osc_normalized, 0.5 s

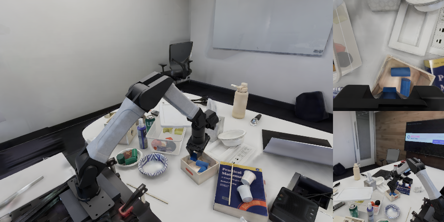R 455 -81 86, 32 19 -93, 20 -97 -13, 25. Camera -105 -469 663, 63 63 -44, 69 -72 -4

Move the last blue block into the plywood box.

[-0.013, 0.001, -0.191, 0.005, 0.018, 0.007, 0.61]
